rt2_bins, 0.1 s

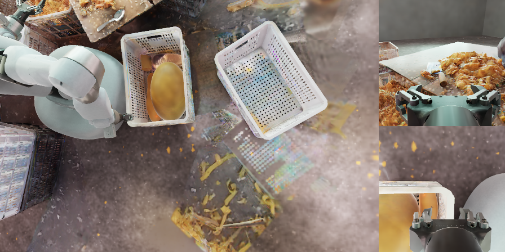R -94 -407 326, 3 6 -100, -35 94 5, 60. L 416 201 438, 95 -15 -28, -15 -99 0, 102. Camera -41 -905 1438, -1 14 -99, 26 -96 -14

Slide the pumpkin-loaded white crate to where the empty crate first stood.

0 127 128 116 129 128 129 116 128 128 128 128 128 128 0
